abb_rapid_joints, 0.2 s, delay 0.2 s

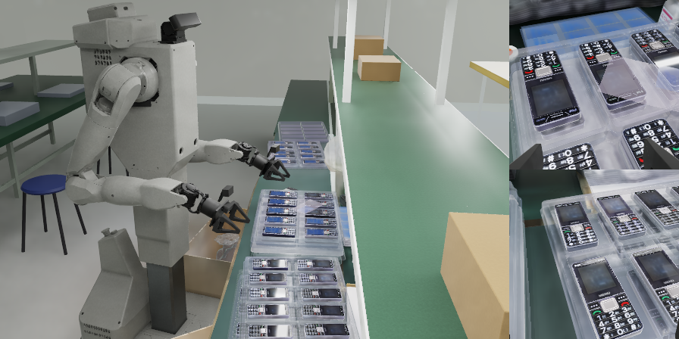R joints 30 -4 -3 125 -3 -26 1, 448 -251 171, 93 -1 -37, 0 -100 2, 89. L joints -29 5 2 -125 5 29 4, 458 223 174, 92 -10 -39, -10 -99 3, 55. Camera 996 -1664 920, -31 89 -34, 94 34 0
T_ROB_R: MoveAbsJ [30.5,-3.6,-2.6,124.9,-3.1,-26.1,0.6], vmax, fine, tool0;
T_ROB_R: g_MoveTo 89.3;
T_ROB_L: MoveAbsJ [-28.9,5.2,2.0,-124.9,5.2,28.8,4.0], vmax, fine, tool0;
T_ROB_L: g_MoveTo 55.3;

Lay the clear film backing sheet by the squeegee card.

T_ROB_R: g_MoveTo 90.0;
T_ROB_L: MoveAbsJ [-23.5,19.2,2.2,-121.9,9.0,33.8,20.3], vmax, fine, tool0;
T_ROB_L: g_MoveTo 32.4;
